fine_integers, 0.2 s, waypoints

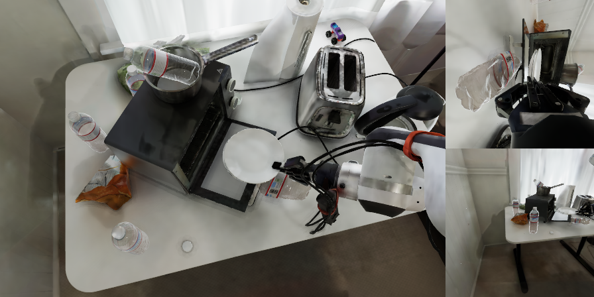R 558 46 97, 56 71 -42, 27 33 91, 7. Camera 322 268 856, 40 -10 -91, -26 -97 0
55824,4571,9699,7964,22589,14410,675

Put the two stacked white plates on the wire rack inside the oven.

56440,6596,12055,7753,22255,14698,0
